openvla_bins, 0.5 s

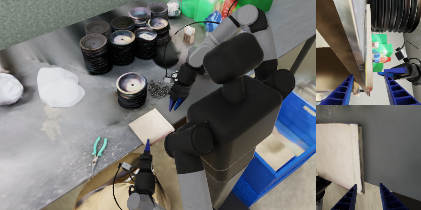R 73 20 1184, -39 79 47, 68 -10 73, 37. L -46 183 1116, 0 -78 63, 0 -63 -78, 50. Camera 987, 0 -63 -78

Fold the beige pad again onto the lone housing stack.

128 128 128 128 128 128 94 128 128 128 129 128 128 21
